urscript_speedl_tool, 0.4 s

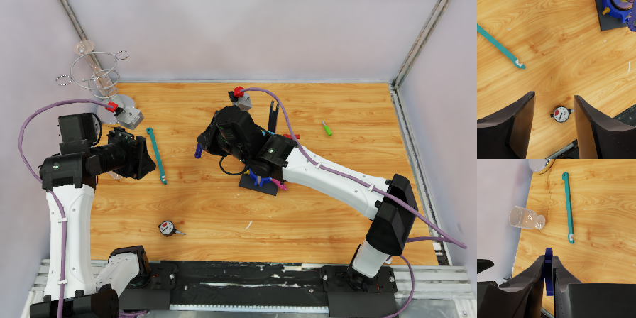R -103 682 459, -56 44 70, 74 64 20, 8. L -246 693 399, 46 64 61, 86 -16 -48, 36. Camera 962, -2 86 50, 100 2 0

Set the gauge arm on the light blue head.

speedl(in_tool([0.098, -0.004, -0.052, 0.14, 0.08, 0.21]), a=5) # right
rq_move(255) # right
speedl(in_tool([0.142, 0.106, 0.039, -0.44, 0.21, 0.05]), a=5) # left
rq_move(154) # left
